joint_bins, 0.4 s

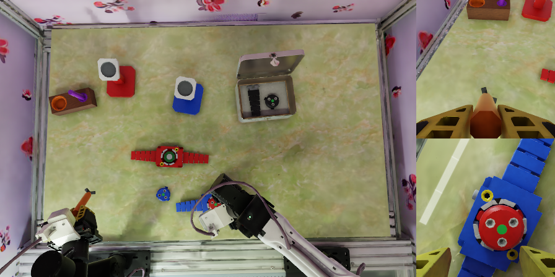R joints 50 99 62 -45 -17 -68, 173 -24 54, -15 30 -94, 87 50 2, 54. L joints 13 19 28 -45 -4 -2, 192 358 167, 77 24 -59, 29 -96 -1, 18. Camera 307 20 862, 9 0 -100, -2 -100 0

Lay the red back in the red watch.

128 133 130 128 128 128 148 144 130 127 132 136 133 9
